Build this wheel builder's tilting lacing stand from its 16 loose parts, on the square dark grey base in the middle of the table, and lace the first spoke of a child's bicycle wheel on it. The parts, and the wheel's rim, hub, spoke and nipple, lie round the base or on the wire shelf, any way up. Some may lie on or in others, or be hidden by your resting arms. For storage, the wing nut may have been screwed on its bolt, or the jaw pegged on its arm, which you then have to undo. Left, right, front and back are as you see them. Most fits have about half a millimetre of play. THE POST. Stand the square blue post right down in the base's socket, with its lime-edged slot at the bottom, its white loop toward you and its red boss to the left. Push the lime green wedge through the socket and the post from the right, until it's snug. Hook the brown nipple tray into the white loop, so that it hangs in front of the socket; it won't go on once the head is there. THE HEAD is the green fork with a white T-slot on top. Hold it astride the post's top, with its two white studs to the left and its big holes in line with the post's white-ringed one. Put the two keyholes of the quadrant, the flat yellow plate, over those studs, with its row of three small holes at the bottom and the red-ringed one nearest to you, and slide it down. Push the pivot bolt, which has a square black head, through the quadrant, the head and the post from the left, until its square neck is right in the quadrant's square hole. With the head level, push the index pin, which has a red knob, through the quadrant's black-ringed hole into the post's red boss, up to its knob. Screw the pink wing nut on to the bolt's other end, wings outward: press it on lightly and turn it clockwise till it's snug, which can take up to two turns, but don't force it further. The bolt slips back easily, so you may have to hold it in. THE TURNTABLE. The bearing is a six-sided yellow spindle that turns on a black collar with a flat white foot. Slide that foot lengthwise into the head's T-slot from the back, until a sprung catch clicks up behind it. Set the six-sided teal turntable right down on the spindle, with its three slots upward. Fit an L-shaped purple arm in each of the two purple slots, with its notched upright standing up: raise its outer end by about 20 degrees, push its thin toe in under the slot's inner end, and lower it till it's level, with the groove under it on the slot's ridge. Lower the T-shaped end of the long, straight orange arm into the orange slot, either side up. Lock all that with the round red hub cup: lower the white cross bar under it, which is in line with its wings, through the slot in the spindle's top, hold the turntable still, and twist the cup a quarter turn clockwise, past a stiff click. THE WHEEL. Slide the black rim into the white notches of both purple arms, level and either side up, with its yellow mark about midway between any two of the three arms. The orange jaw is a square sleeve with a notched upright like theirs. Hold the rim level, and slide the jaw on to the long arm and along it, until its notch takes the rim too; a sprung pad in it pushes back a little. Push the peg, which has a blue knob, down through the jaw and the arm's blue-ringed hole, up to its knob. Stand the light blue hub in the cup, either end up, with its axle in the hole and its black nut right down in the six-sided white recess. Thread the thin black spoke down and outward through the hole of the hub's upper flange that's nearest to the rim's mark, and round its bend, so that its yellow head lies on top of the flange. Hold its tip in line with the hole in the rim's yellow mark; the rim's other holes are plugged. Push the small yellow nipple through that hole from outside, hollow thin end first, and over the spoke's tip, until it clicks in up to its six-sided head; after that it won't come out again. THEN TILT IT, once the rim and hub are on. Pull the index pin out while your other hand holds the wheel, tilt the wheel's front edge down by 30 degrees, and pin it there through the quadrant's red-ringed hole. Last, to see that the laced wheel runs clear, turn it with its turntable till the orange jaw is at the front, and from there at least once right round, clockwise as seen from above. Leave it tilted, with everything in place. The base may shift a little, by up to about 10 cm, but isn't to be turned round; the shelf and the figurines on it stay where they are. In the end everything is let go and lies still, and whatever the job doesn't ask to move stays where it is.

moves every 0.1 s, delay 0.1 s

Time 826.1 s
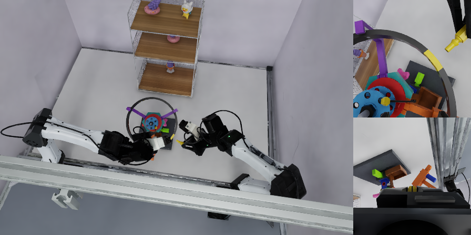C557 R507760385427566518458477412015 L481746387550554567528563428041

L496499507516508527500
L497499507516508527500
L496501506516509527500
L495501506516509527500
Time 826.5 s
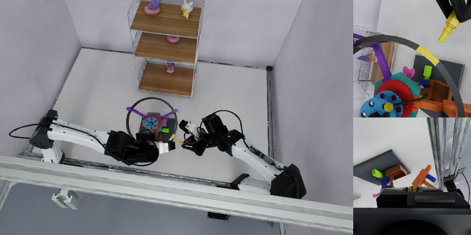C557 R507760385427566518458477412015 L482747387544557569506575434041

L495500507515509527500
L495499507515509527500
L496498507514510527500
L495499507514510527500
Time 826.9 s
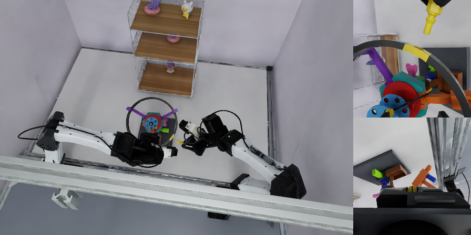C557 R507760385427566518458477412015 L483749387537559571482580443041

L494499507514510527500
L494499508514510527500
L494499508514510528500
L494498508514510528500
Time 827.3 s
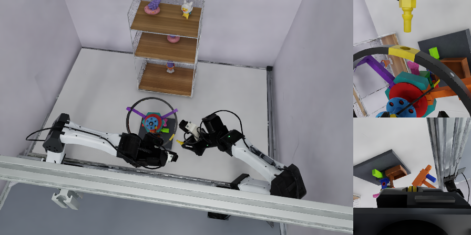C557 R507760385427566518458477412015 L483750388531561573459578453041

L494498508513510528500
L492498508513510528500
L492498508513510529500
L492497509513511529500
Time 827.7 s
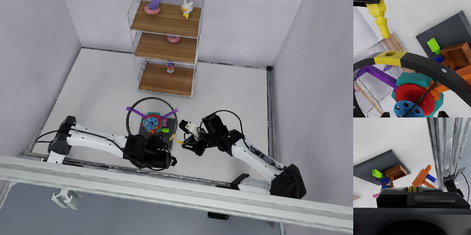C557 R507760385427566518458477412015 L483752388525561575438569464041

L492497509512511529500
L491497509512511530500
L491497509512511530500
L491498511512511530500
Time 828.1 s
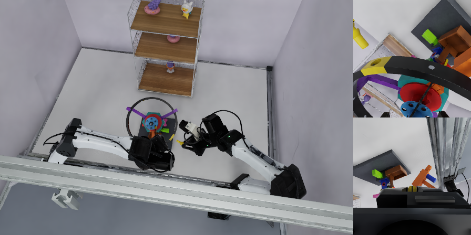C557 R507760385427566518458477412015 L483753388519561577420555476041

L491500513510509526500
L492499515509507521500
L493498517507505516500
L494498518507504513500
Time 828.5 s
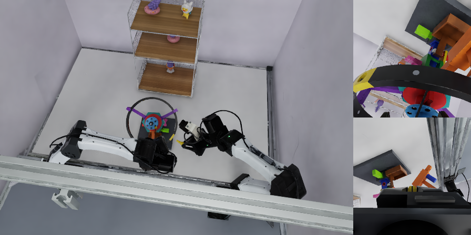C557 R507760385427566518458477412015 L482755389514560579409539486041

L495499517506503512500
L496501516506503511500
L495501513506503510500
L496501511506502508500
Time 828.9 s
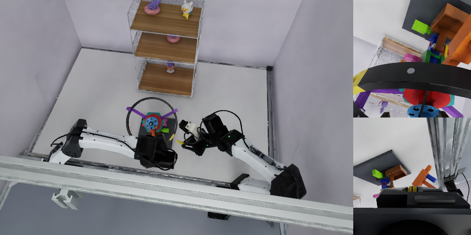C557 R507760385427566518458477412015 L482755392512560579406533489041

L496501509505501507500
L496500508505500506500
L495500508505500505500
L496499508504500505500
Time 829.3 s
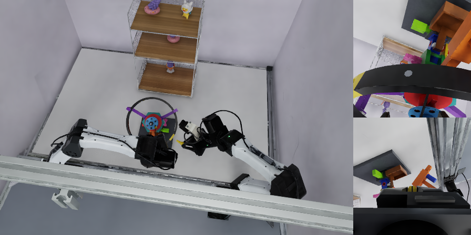C557 R507760385427566518458477412015 L482755393512559580405531491041

L496498507504500504500
L496499505503500503500
L497500503502500503500
L497501500
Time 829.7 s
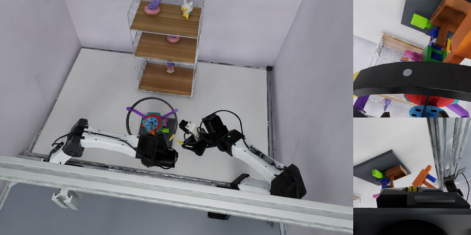C557 R507760385427566518458477412015 L482755395511557582405529492041

L497502500
L498501499
hold
hold
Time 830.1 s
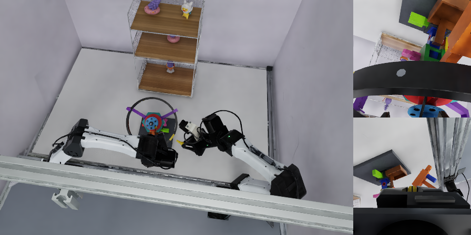C557 R507760385427566518458477412015 L481755395509556582404527492041

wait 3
L504505504499500498500
L507509508500501496500
L507508508500501496500
L507506511499501495500
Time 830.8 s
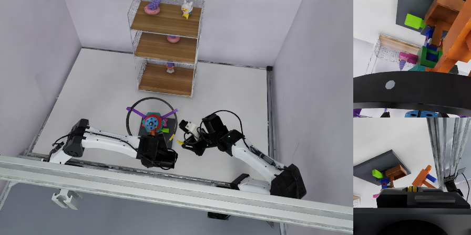C557 R507760385427566518458477412015 L480758396508556582403525493041

L508498511499500494500
L506498511499500494500
L505495510499500494500
L504496509499500494500
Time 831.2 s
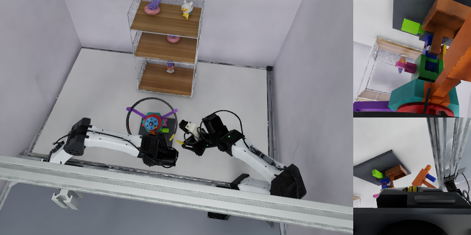C557 R507760385427566518458477412015 L481762399507556583403523493041

L505494506499500494500
L505495506498500493500
L505496507498500493500
L504496506498499493500
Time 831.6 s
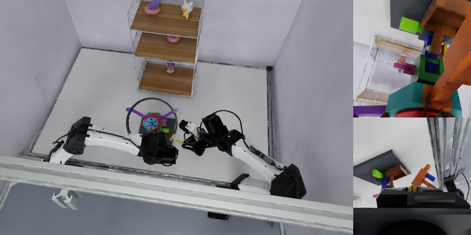C557 R507760385427566518458477412015 L481762401507555583403522493041

L505495505498499493500
L504495503497499494500
L504496501497500494500
L504496501497500494500
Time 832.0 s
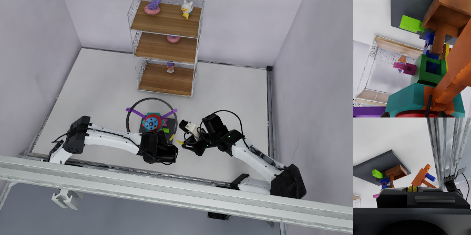C557 R507760385427566518458477412015 L481762402507555583403523493041

L504495501497499494500
L504495501498499495500
L503496500498499496500
L503496498498500497500
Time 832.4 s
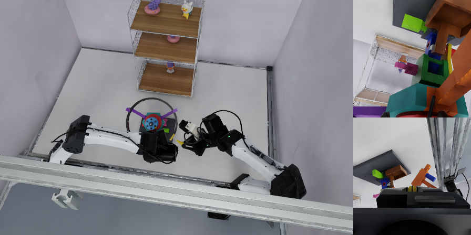C557 R507760385427566518458477412015 L481762403508555583403525493041

L502496497498500497500
L502496497
L501496498
L501496499
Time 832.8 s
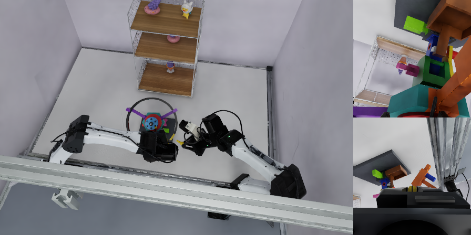C557 R507760385427566518458477412015 L481762403509556582404526492041

L501496499
L500496499
L500496499
L501495499
L501493499
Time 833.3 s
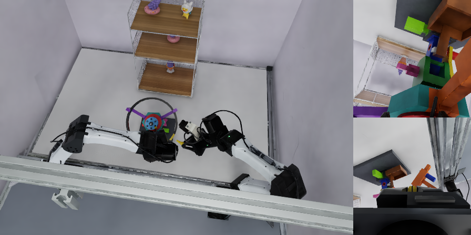C557 R507760385427566518458477412015 L482762403509557582404527492041

L500494499
L499497499
L497500499501500502495
L497500500501500503495
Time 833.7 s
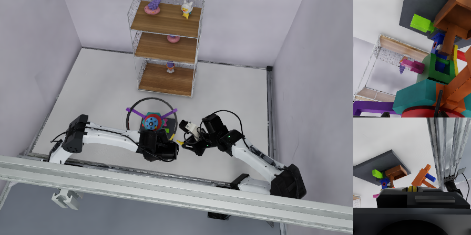C557 R507760385427566518458477412015 L483760403511557582405530491040

L497501500501500503495
L497500500501501503495
L497502500501501503495
L498502500501501502495
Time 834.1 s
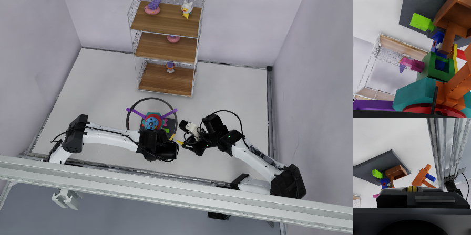C557 R507760385427566518458477412015 L483760403510557582405530491032

L498502501501500502495
L498502501501500502495
L498502500501500502495
L499502501501500502495
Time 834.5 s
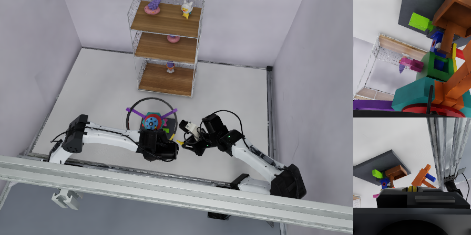C557 R507760385427566518458477412015 L482760403510557582405529491025

L499502500501500501495
L500502500501500501495
L500502500501500501495
L500502500500500501495
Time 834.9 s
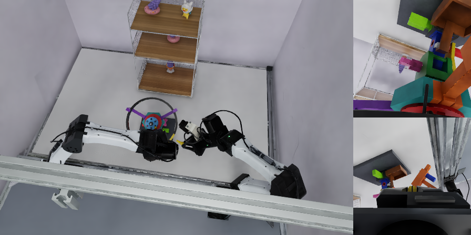C557 R507761385427566518458477412015 L482760403509557582405529491019

L500502500500500500495
L500502500500500500495
L500502500500500500495
L500502500500500500495
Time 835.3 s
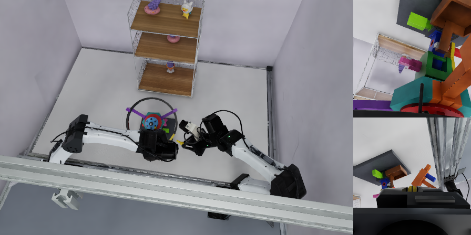C557 R507761385427566518458477412015 L482760403509557582404528491012

L500501500500500500495
L500502500500500500495
L500501500500500500495
hold
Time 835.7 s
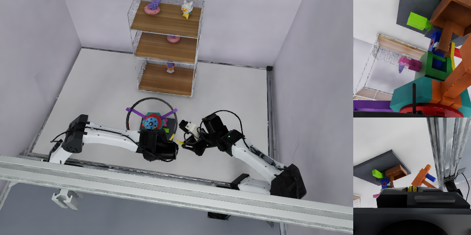C557 R507761385427566518458477412015 L482760403509556582404528491003

hold
hold
hold
L500501500500500501508
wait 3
L502502498496499497500
L503503496492498494500
L504502495490498491500
L505502494488497489500
L506501492486497488500
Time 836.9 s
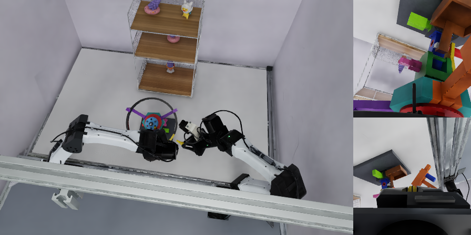C557 R507761385427566518458477412015 L482760402510558581405530490003

L506501493485497487500
L507501493484497486500
L507500493484497485500
L508500493484497485500
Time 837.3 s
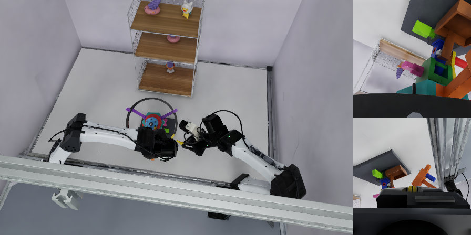C557 R507761385427566518458477412015 L483760401513562577408536486003

L508499493485497485500
L508499494485498485500
L508499494485498485500
L508498494485498485500
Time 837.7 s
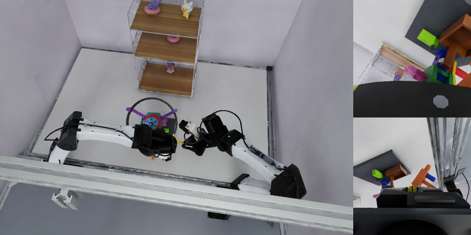C557 R507761385427566518458477412015 L484760401518567572412544481003

L508498494486498485500
L507498495487498486500
L507497495487499486500
L506497496487499486500
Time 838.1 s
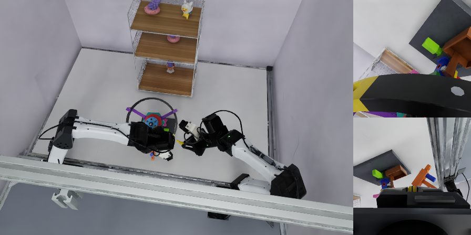C557 R507761385427566518458477412015 L485759400524570567417551477003

L505497496487499487500
L504498497489499489500
L503499497491499492500
L503499498493499494500
